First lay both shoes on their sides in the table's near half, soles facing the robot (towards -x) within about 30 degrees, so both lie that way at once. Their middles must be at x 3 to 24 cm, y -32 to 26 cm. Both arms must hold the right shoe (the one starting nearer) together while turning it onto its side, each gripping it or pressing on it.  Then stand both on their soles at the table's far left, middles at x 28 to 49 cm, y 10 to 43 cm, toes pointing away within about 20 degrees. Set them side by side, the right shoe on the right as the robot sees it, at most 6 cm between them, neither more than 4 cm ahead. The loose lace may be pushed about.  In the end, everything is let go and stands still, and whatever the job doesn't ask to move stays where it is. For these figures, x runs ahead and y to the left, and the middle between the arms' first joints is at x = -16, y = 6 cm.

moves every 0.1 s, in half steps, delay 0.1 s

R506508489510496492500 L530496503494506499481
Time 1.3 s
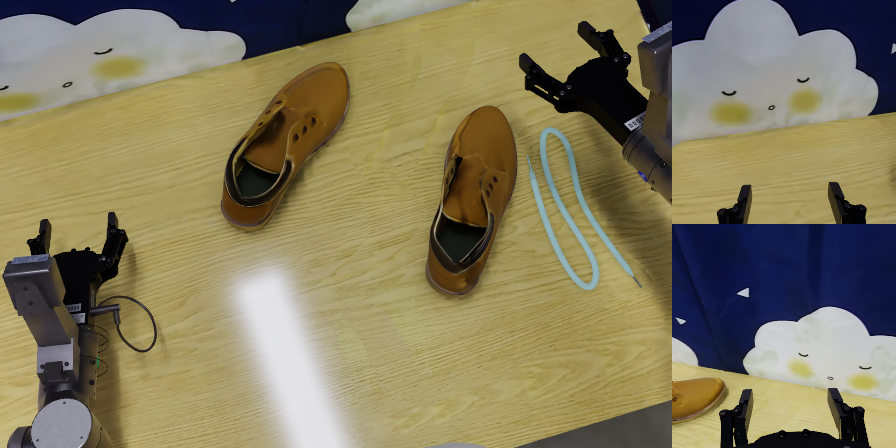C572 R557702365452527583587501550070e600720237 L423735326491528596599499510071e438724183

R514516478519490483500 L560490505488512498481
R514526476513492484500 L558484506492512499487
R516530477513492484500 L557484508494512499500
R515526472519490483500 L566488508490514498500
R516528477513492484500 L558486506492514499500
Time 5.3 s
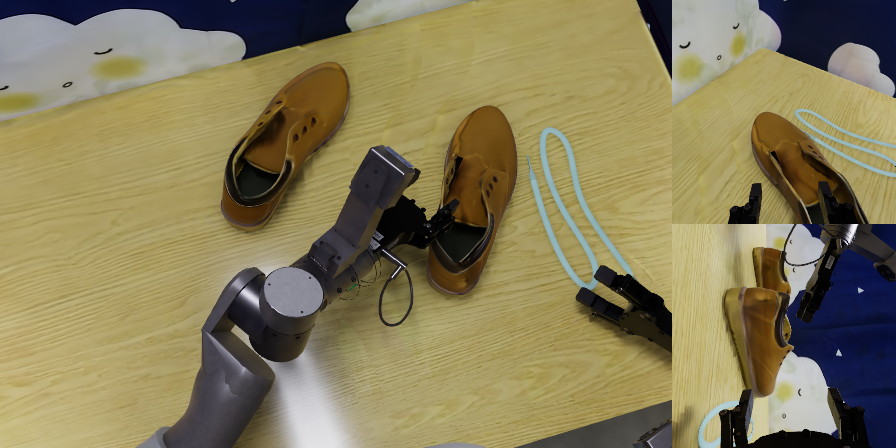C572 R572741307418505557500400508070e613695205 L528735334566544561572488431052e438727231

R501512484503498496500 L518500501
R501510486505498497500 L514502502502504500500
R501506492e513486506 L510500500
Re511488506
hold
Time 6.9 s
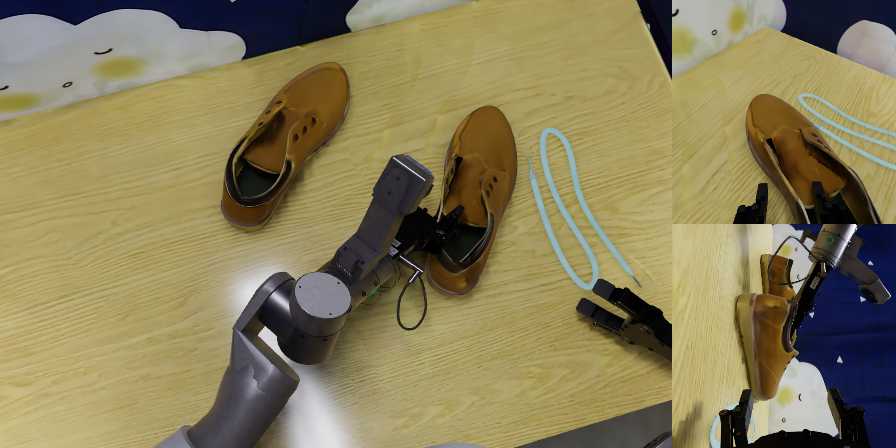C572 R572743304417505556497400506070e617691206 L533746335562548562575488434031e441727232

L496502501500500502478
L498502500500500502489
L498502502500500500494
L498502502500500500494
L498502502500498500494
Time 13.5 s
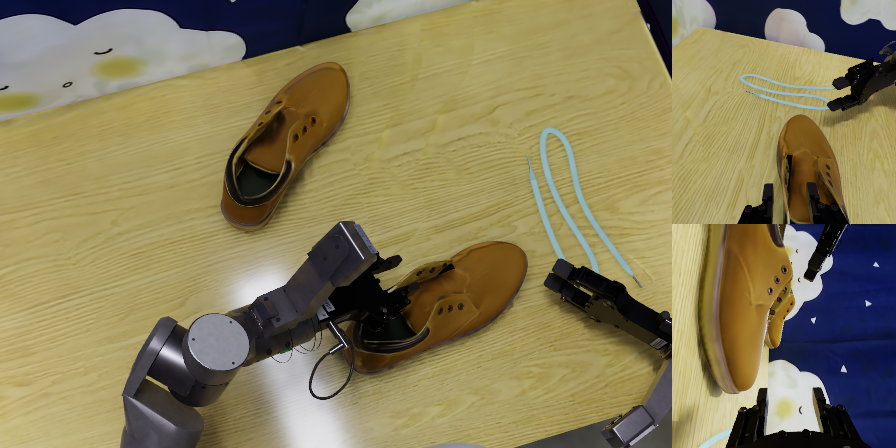C572 R563741309417507555497400507048e617692208 L519734308578549539550490414030e426726216

R555510465502502500516 L498538500
R534508480 L498546500497500504500
R513506494 L498550500
L500542500
L498534498
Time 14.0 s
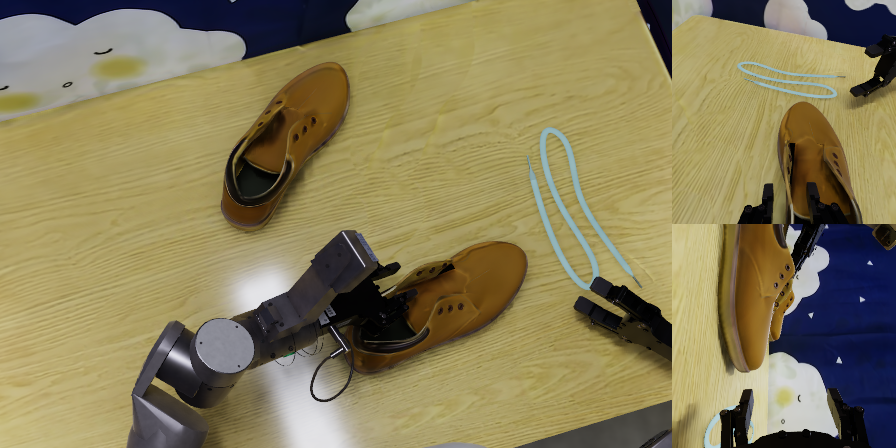C572 R571742304417506556497400506070e618689207 L519743308577550539550490414030e426726214

L498518500498500502470
L498508500498500502470
L500502500500500502481
L500502500500500500494
L500502500500500500494
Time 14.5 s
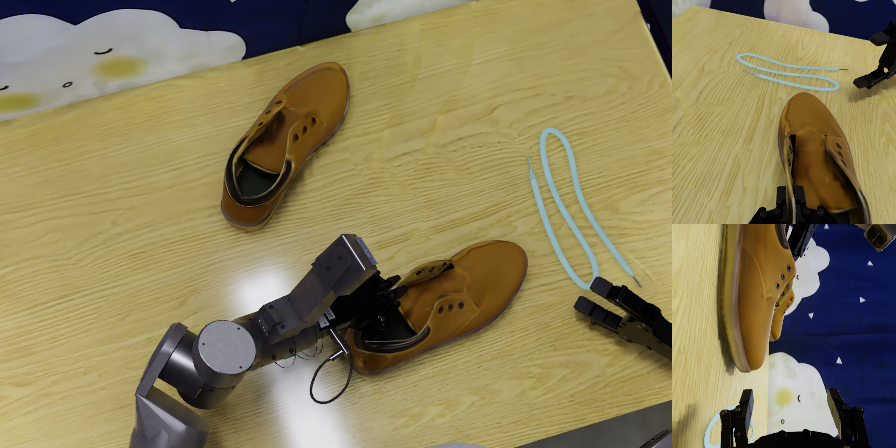C572 R571742304417506556497400506070e618689207 L518746308577551538550490414007e425726213

L500502500500500500494
L500486500
L500472500
L502472500
L504470503
L504472501
L504470503
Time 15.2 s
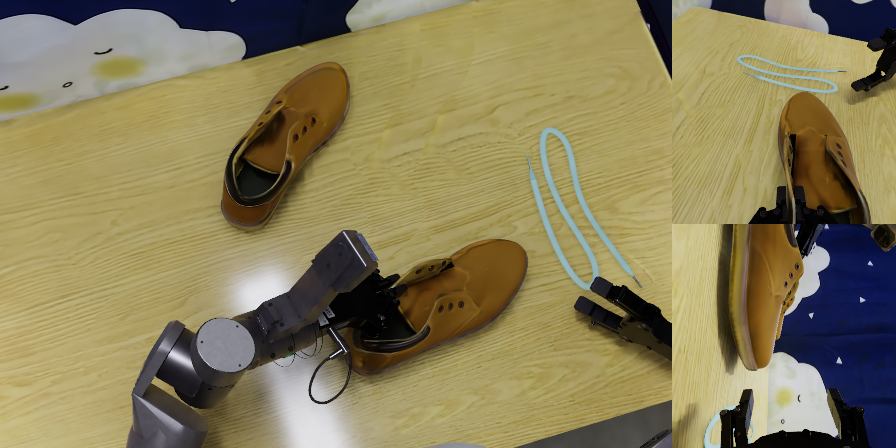C572 R571742304417506556497400506070e618689207 L518743307576552538550489414007e425726214

L504472501
L504474503
L504474501
L502476500
L502482500
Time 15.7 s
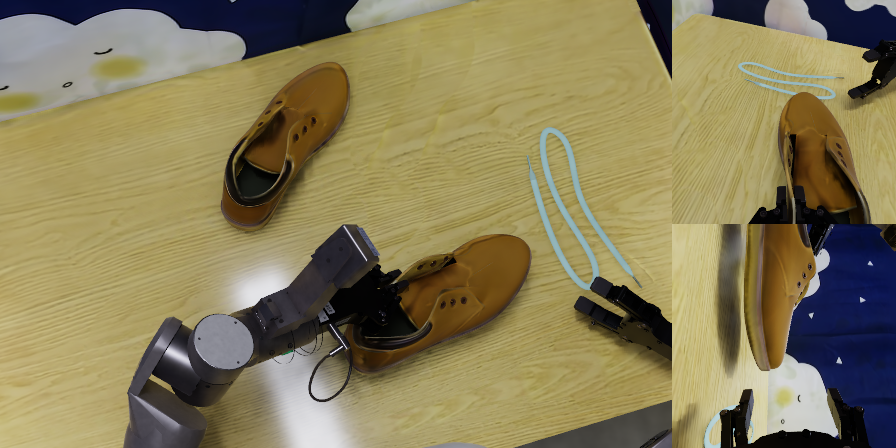C572 R571742304417506556497400506070e618689207 L518738307576552538550489414007e425726216

L504486503
L504490501
L504490501
L502492500
L502492500
L502494500
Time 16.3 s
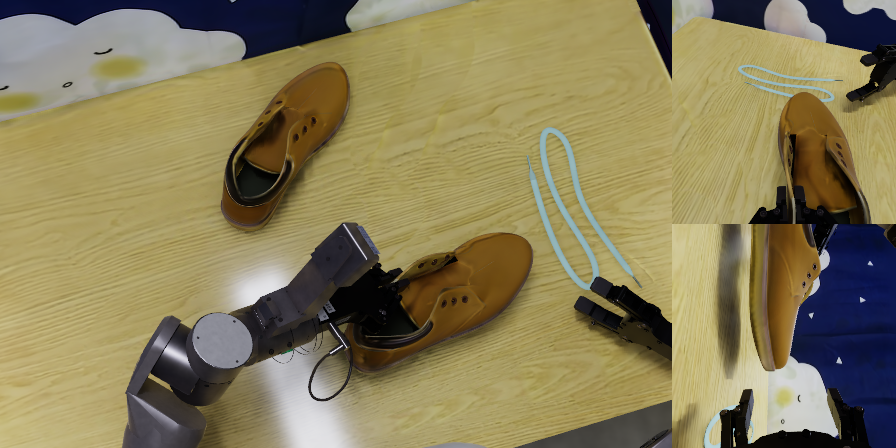C572 R571742304417506556497400506070e618689207 L518737307577552538550489414007e425726216

L502496500
hold
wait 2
L510494502e498498512
L531482506504504499494e489490539
L551474509506510501494e479480569
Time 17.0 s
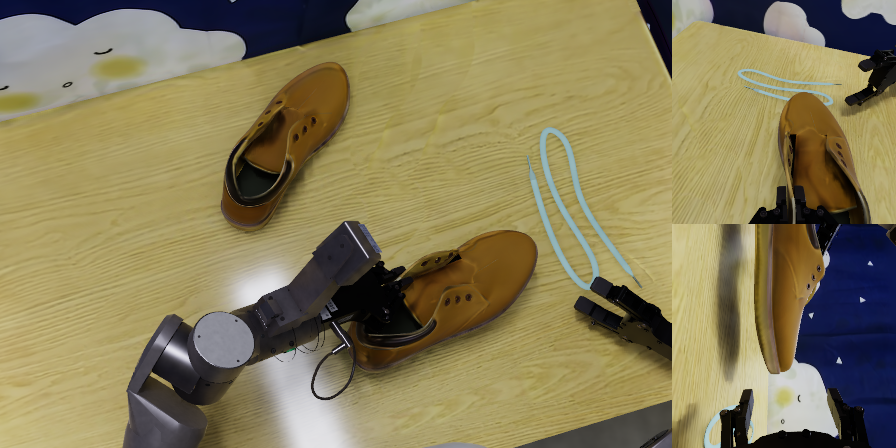C572 R571742304417506556497400506070e618689207 L521734308578550538549490414007e424725220

L553480508505512505494e472470586
L541492507504508509494e473466581
L522504504503506509494e480474553
L506508503501502506494e490486523
L497506506
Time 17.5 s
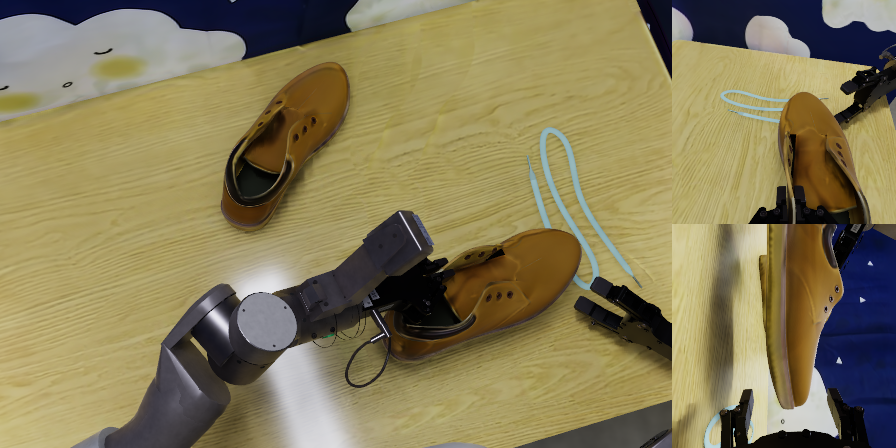C572 R571742304417506556497400506070e618689207 L531731309579551534543493410007e420720234

L496506501
L496506501
L498506502
L498504502
L498504502
hold
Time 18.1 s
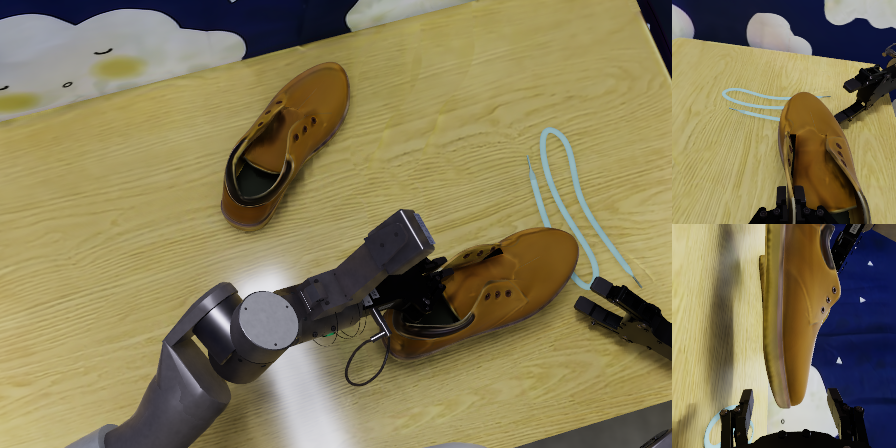C572 R571742304417506556497400506070e618689207 L530732309578552534544493410007e420719235

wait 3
R479502515
R459502527498498500500
R465494522
R470494519
R468500521
R466498520
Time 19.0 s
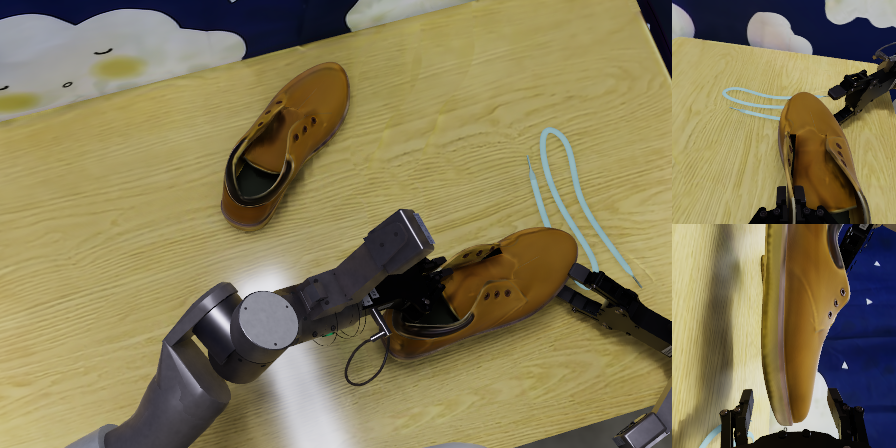C572 R565743309417507555496400507070e617692209 L530732309578552534544493410007e420719235

R472498517
R479498513
R482496511
R484498509
R484498509
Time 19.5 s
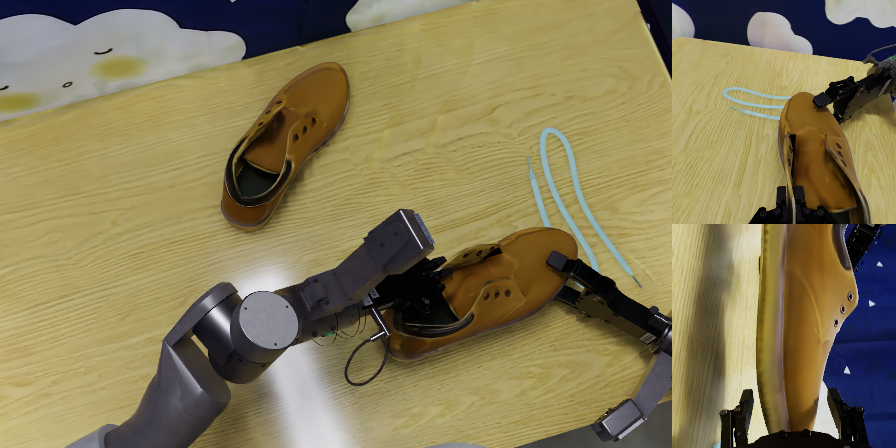C572 R559743312417507555496400507070e616696210 L530732309578552534544493410007e420719235

R484498509
R484498509
R486498508e503500507
R493496503e505498505
R496498499
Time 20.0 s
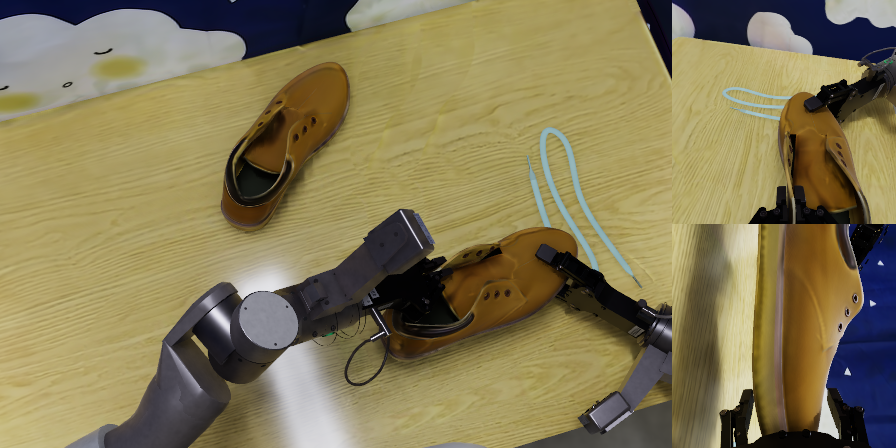C572 R556743314417506555497400507070e616697211 L530732309578552534544493410007e420719235

hold
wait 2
R493500503
R489502506
R493500505500500502460
R497498504500502502460
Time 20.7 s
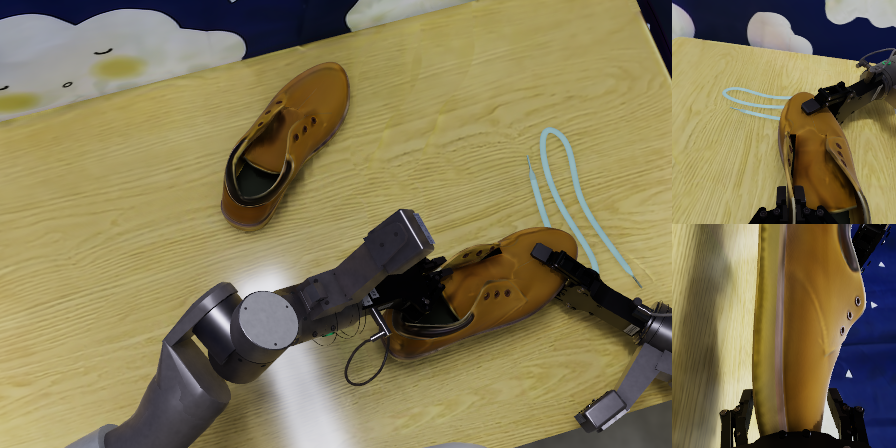C572 R555743315417506555497400507064e616697212 L530732309578552535544493410007e420719235

R500500502500502500460
R500500500500500500460 L502496498
R500500500500500500460 L502496498
R500500500500500500460 L502496498
R506500491487498492490 L504500491487498492494
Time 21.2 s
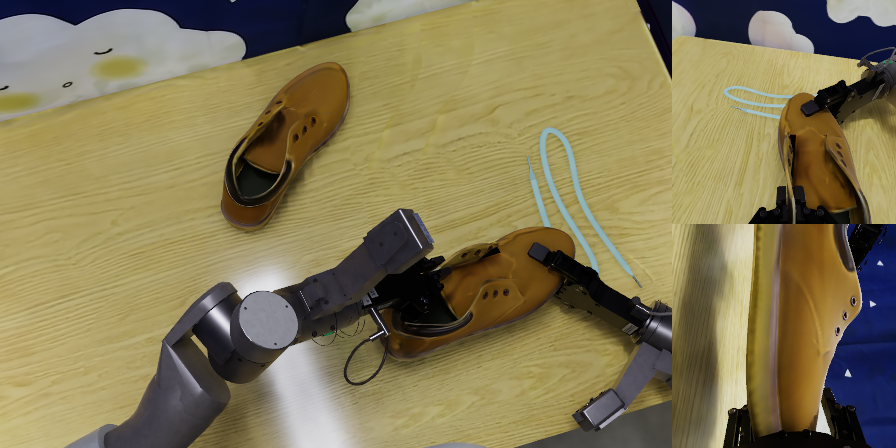C572 R555743315417506555497400507058e616697212 L530732309578552535544494411007e420720234

R509498481473494483490 L505504485473496483494
R512494478467492478490 L508506481465494479494
R513494476467492478490 L508506481465494479494
R512494478467494480490e550416517 L508506481465494479494e514512480
R512494478467492480490e550414527 L508508479465494479494e511510482
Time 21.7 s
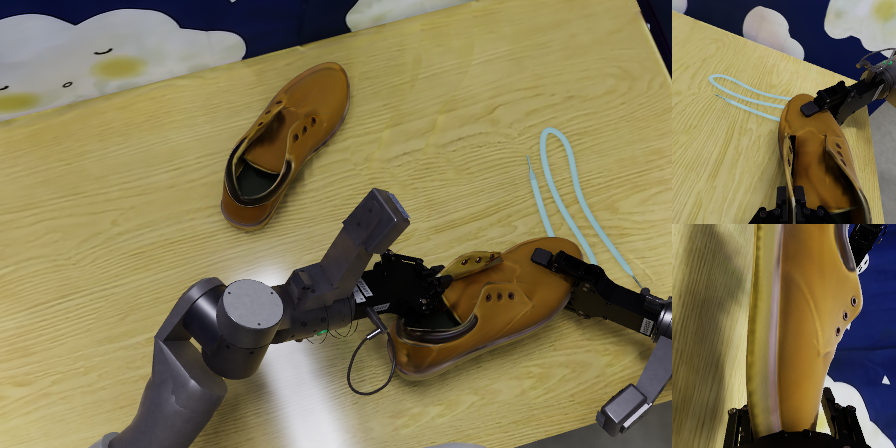C572 R557741311417530547484406531058e622686211 L531733306583548527546467418007e424723230

R512496478467492478490 L508510479467496480494
R512496480467492478490 L508510479465494479494
R509494481467492478490 L506508481463494481494
R509492483467492480490e515468527 L508508481465494481494e513508482
R509494483467492480490e511482526 L508508481465494479494e504504487
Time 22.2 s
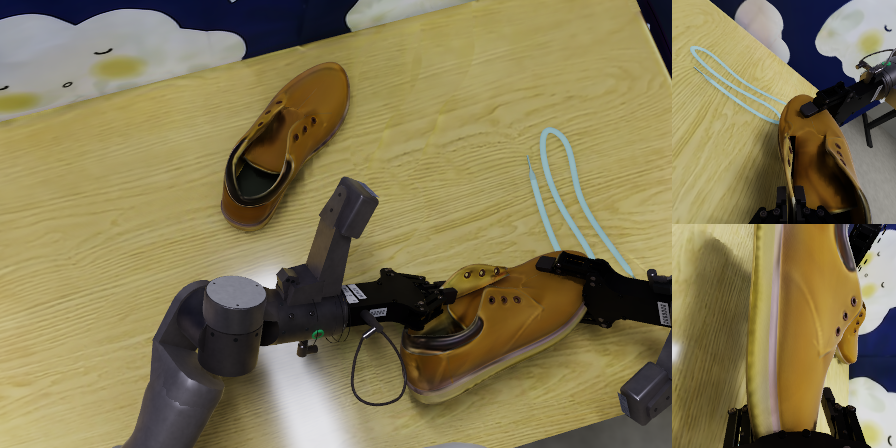C572 R559740306422556529466424556058e631669219 L532734302590540518541436435007e430726224

R508492487469492480490 L507508483467494480494
R508490489469492480490 L507506485465494479494
R508492489467492480490e512492547 L507506483465496481494
R506492489467492480490e508508548 L505506483465494481494e502502486
R505490493469492480490 L507504485465494479494e490498488
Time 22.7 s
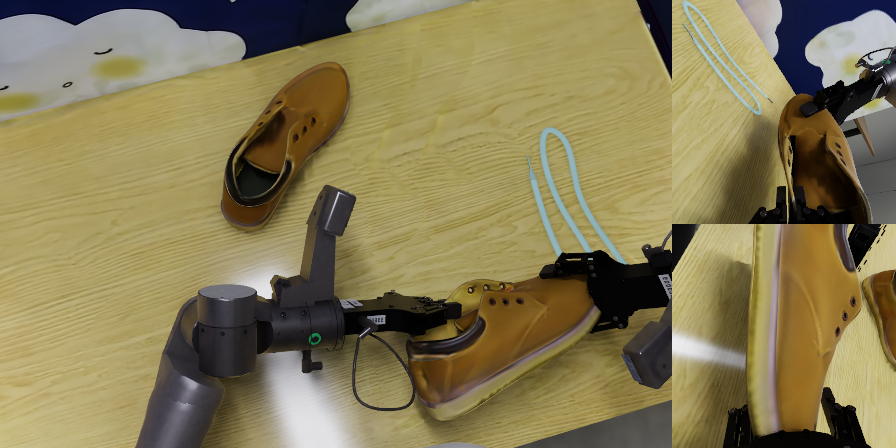C572 R561737302432573504452451573058e634664229 L534736298595529512531414460007e434728219

R505492495471492481490 L505506485469496482494
R505494495473492483490 L507506485470496484494
R503496496480494488490e501512541 L506504489478496488494e487498496
R503498496480496488490e498514544 L504504489478496488494e473494501
R501494496476496487490 L504504487474496487494
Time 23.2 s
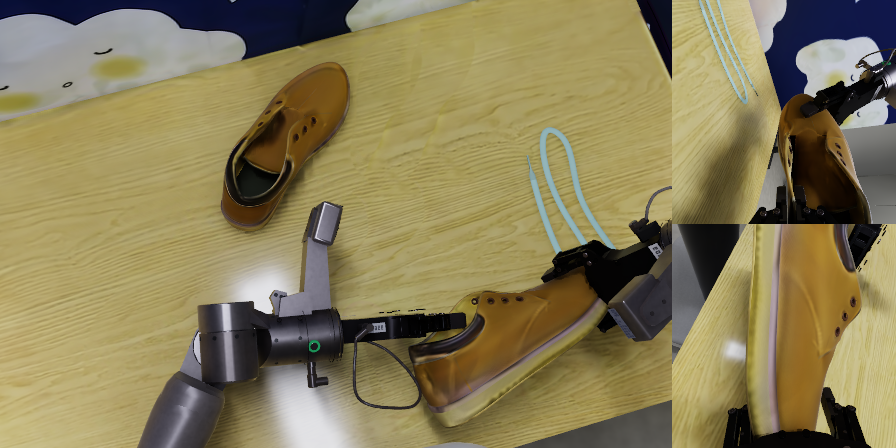C572 R562736300443580482443477579058e635664242 L535737295598518511520403485007e433728217

R502496498480496488490 L504502491480496488494
R502500500491496494490 L503502494491498494494e485496503
Le480494511
hold
hold
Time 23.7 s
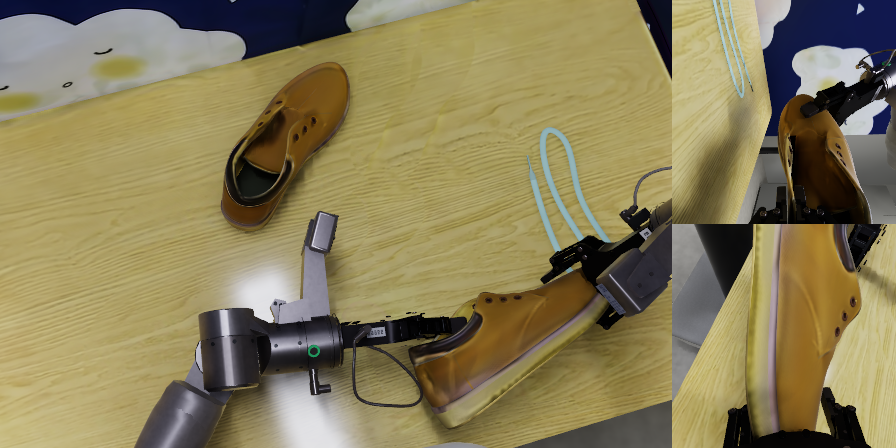C572 R563735300448581473440489580058e635664250 L536737294598514512515401495007e430727216

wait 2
L500498498498502500525
L500500498498502500525
L500502500500500500520
L498508500
L498508502
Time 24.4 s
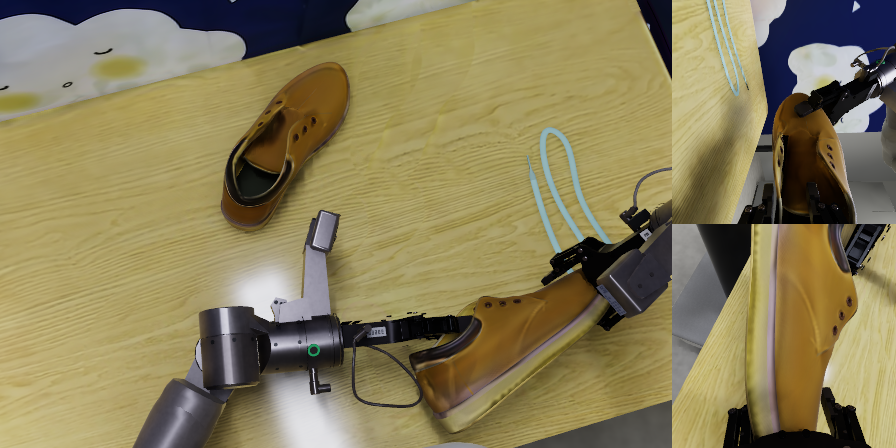C572 R563735299449581472440489579057e635664250 L536736293599512511513401495030e430727217

L498506502
L500504500
R500502502500502498490 L475498516
R499506504 L448496531
R498504502 L454496532e450478530
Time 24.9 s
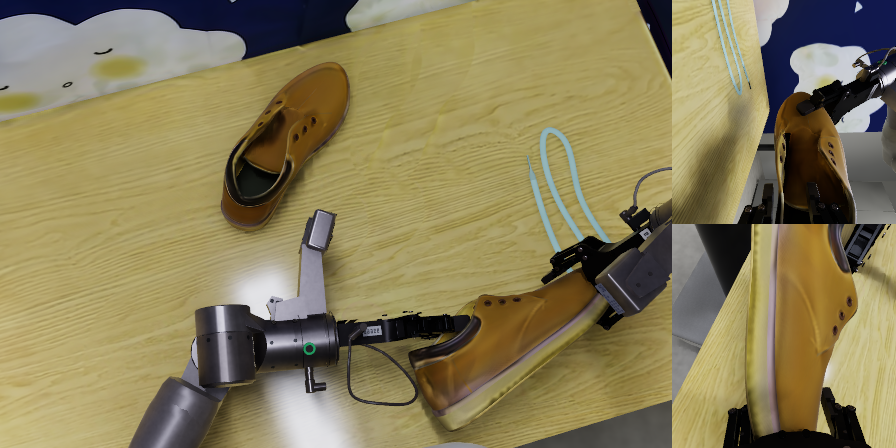C572 R563735300449581473441490580057e635663250 L531736295599513511513401496030e428726218

R499530506497508491490 L477502538515492507511e456478529
R500554512497518483490 L489510547526490515511
R500566512496518479490 L488506553529488518508
R498566510496516479490 L486502556529484518500
R499554506497514483490e495500530 L484498552525484517500
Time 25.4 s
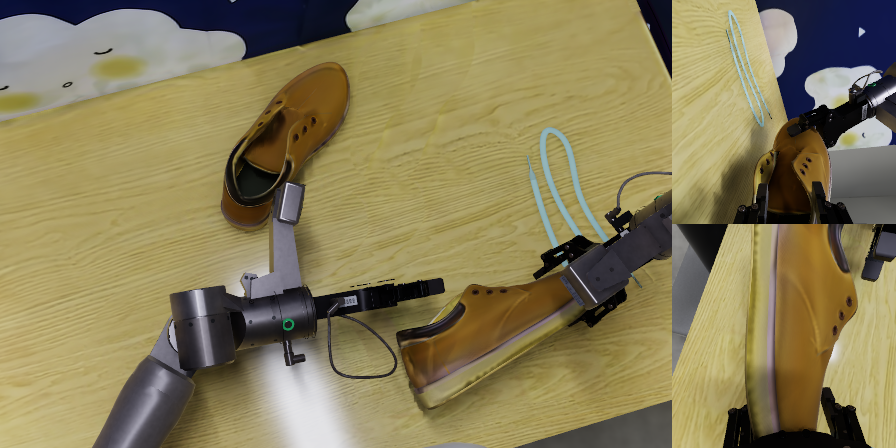C572 R562746303455587477450497586057e634662254 L527739307595520522525405481041e422724223

R501542504498510487490e494502521 L481498551525484519500
R499524508499506492490 L472500552524484523500
R501514508499504494490 L471498550522484524500
R501508504 L467496547520484526500
R502504502 L464494544520484526500
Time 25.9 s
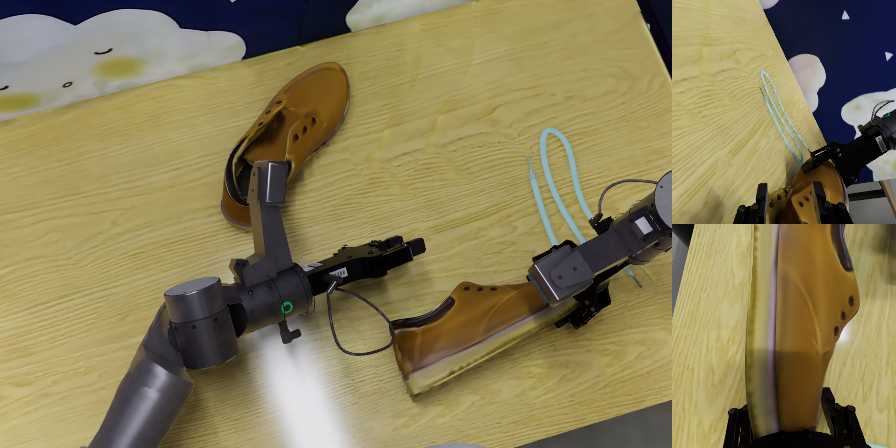C572 R562754304462590478455502589057e633662260 L520739320585532541546417468041e421723224

R500502500500502500514 L460494543517484528500
R500502500500502500514 L458494541515486529500
R502502500500502500512 L456490541515486529500
R502502498 L452490538515486531500
R506472503499508504500 L458492531511490526500
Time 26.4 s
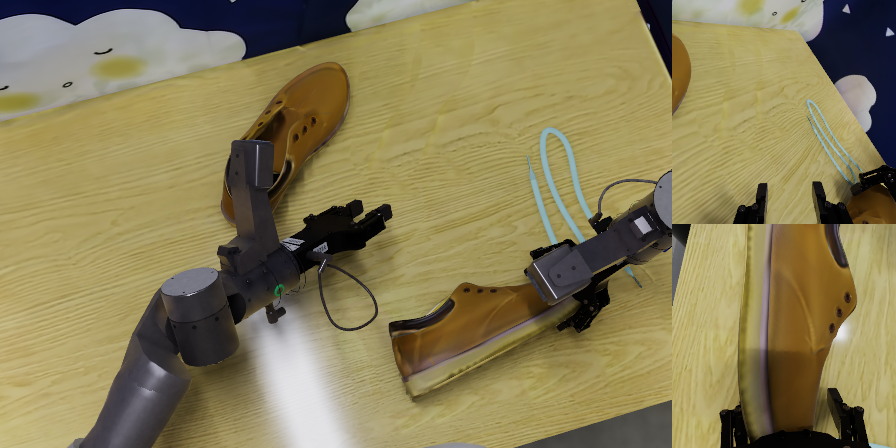C572 R562754304461590479456502590070e633662259 L509739331568546558571438466041e420722227

R509440506501516508500 L463490526510492524500
R508426514502518511500 L465492524508492522500
R508426514502518511500 L466492520506494521500
R512426514500520510500 L464492520506494523500
R512428514500520510500 L464490520508494524500
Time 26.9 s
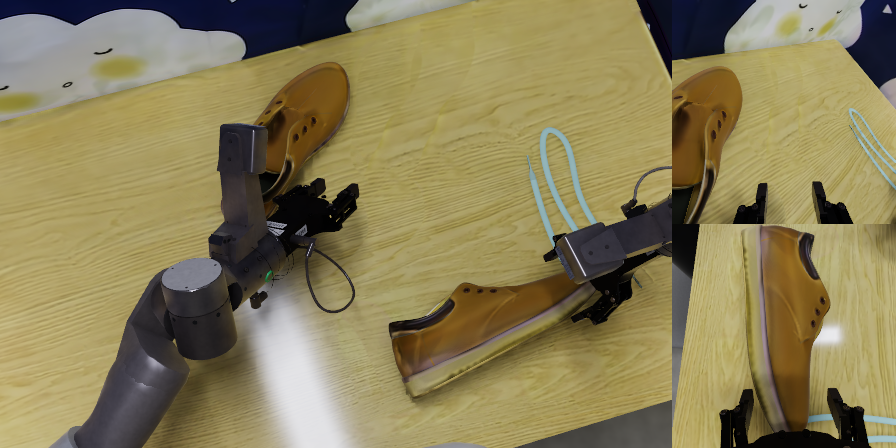C572 R565740305453587483468502595070e635666248 L498738337552554566585457469041e418720230

R515428517502520511500 L466490520506496523500
R518430515502520511500 L464492518504496521500
R521440510501520508500 L466490518507496519500
R516464503499512504500 L477494512503498515500
R514472502499510504500 L480494509502498513500
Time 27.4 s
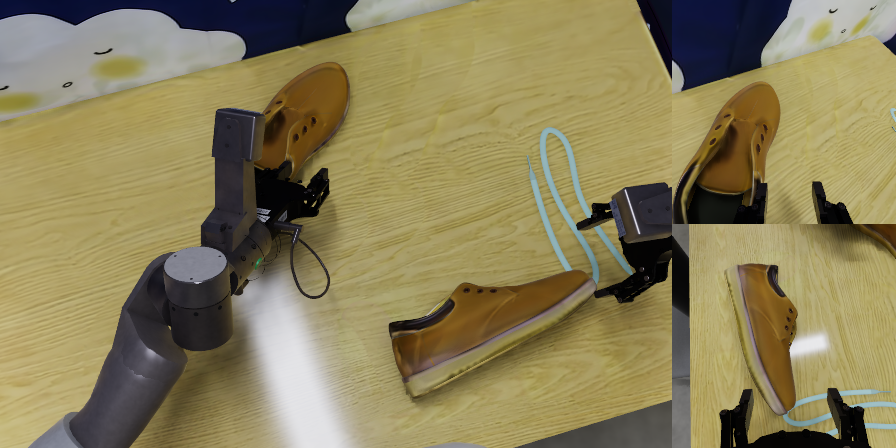C572 R568723309444582492485499599070e635666239 L489737342538560570592475471041e417718234

R513472504499510504500 L482494509502498511500
R515474505499510504500 L482494507502498511500
R513480504497508504500 L485494505502500511500e486486512
R511484504498508502500 L489494504503500509500e484486511
R510486502500506502500 L489496506503500507500
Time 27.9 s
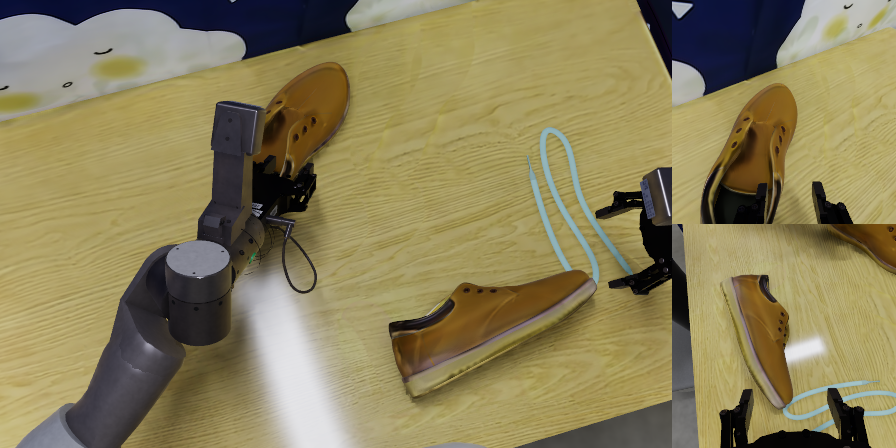C572 R571717310440580496493499600070e635662236 L485736343532562571595484472041e416717236

R508486501500504502500 L493496505501500504500
R508488501500504502500 L491496504501498504500
R508488503500506502500 L489498504501498506500
R506490501 L493498503
R504494501 Le490490508
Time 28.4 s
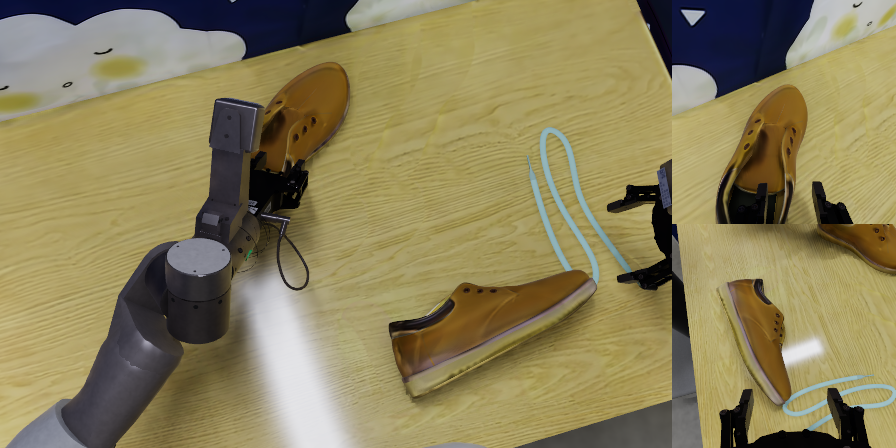C572 R572714311439579499497500600070e635661234 L482736344528563572596488473041e415715237

Le491490506
hold
hold
hold
L502522502500498502500
L503544505499498504500
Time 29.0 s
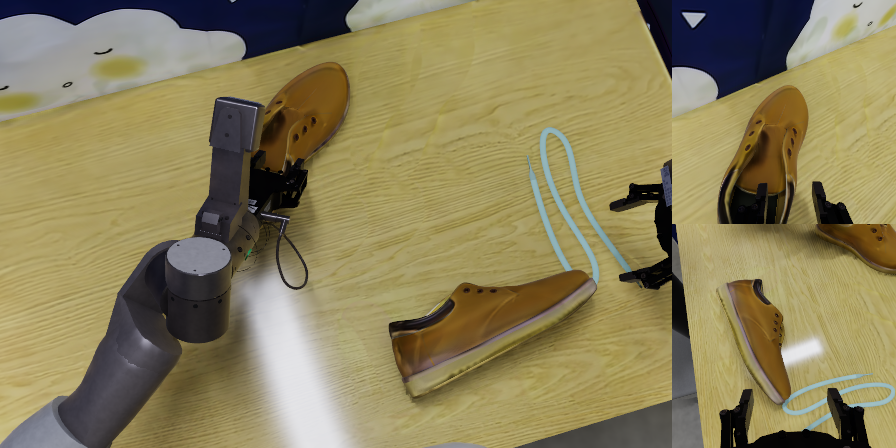C572 R573713311439579499498500600070e635661234 L482736345527563573596490474041e414714238

L506556499
L505550497496500501500
L501532496
L502522498
L502520500
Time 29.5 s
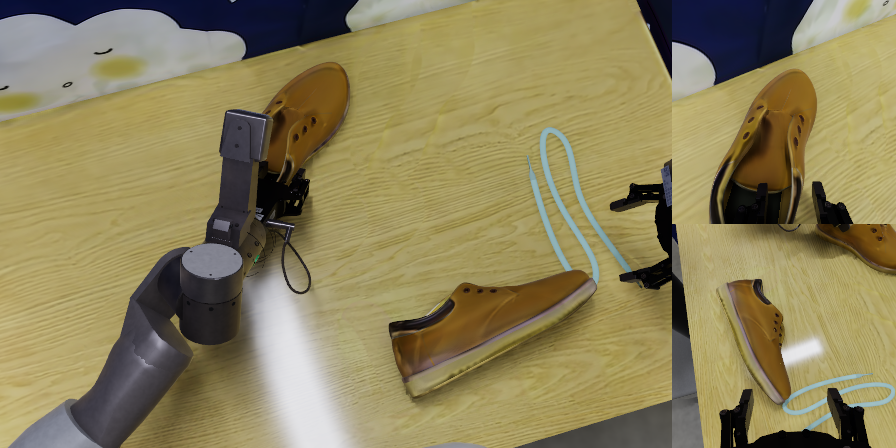C572 R573713311438579499498500600070e635661234 L482746345526565572596491474041e414715237

L500516498498502500460
L500508498498500502460
L498506498498500502471
L496506499500500502486
L500502500500500500492
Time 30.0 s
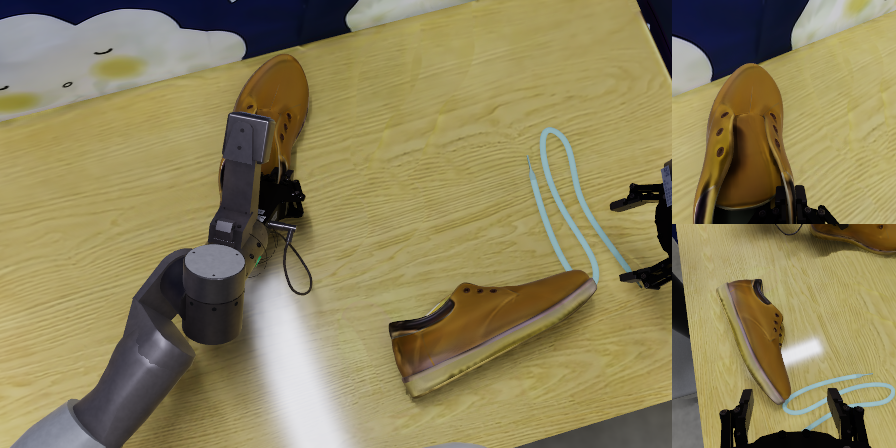C572 R573713311438579499498500600070e635661234 L483748345526565571596491474008e415715237

L500502500500500500492
L500500500500500500492
L500476500
L500452500
L502456502
L505472507
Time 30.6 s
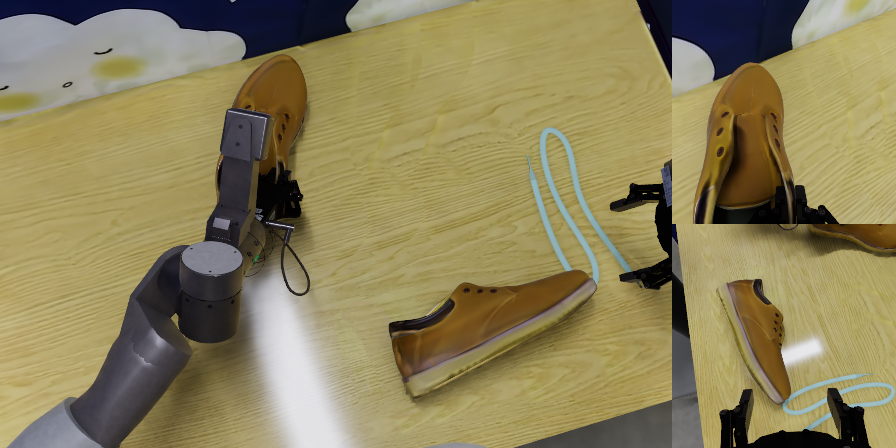C572 R573713311438579499498500600070e635661234 L482744344525566571596491474008e415715238

L502490502
L502492502
L502492502
L502492502
L502492502
L502494502
hold
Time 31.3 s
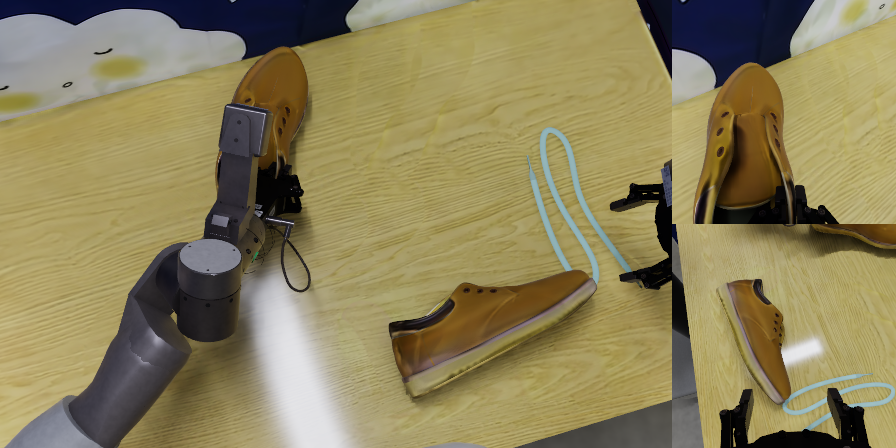C572 R573713311438579499498500600070e635661234 L482742345526565571596491474008e415715239

hold
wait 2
L522488500492508488492
L545474500482516478492
L548466503480518474492
L544466504480518474492
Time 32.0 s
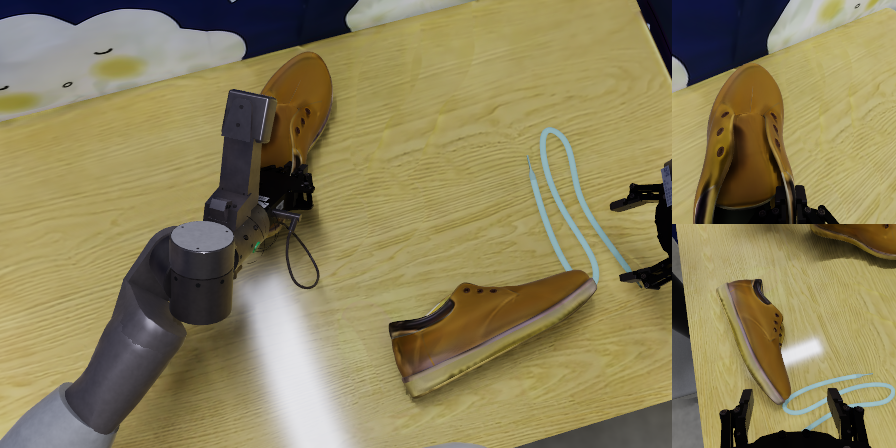C572 R573713311438579499498500600070e635661234 L489739344538568563592478468008e416713242

L541474499480518474492e487466538
L541474499481516472492e481460539
L531480496480516474492
L532486492480518474492
L533488488478518474492
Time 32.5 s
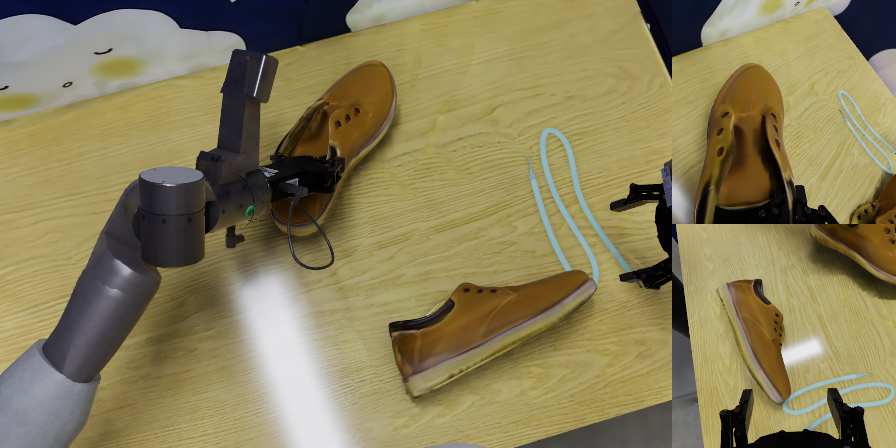C572 R573713311438579499498500600070e635661234 L500733342564564542577450460008e414707250

L531488485479518472492e483464525
L528490483481516472492e478460522
L520498481482516474492
L519502475481516472492
L519504471479518472492e495480515
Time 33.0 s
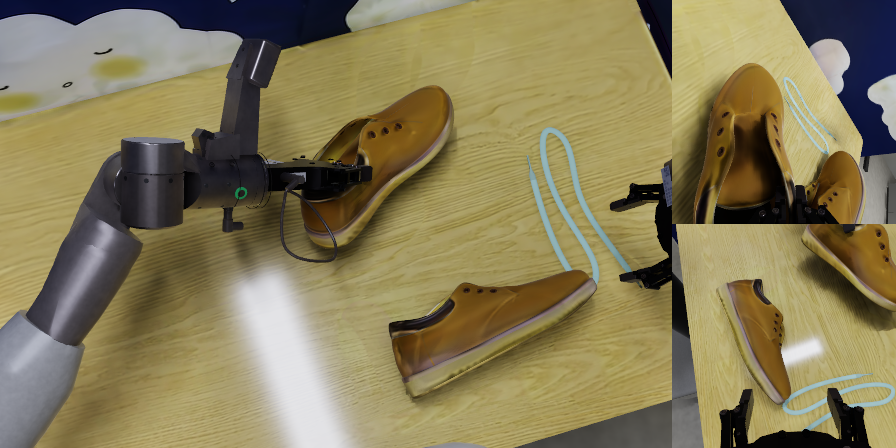C572 R573713311438579499498500600070e635661234 L509729337584551520554426460008e413701255

L518508469479518472492e493474517
L512510470481518472492
L506516465483516472492
L507516459481516470492
L504522454481518470492e510492514
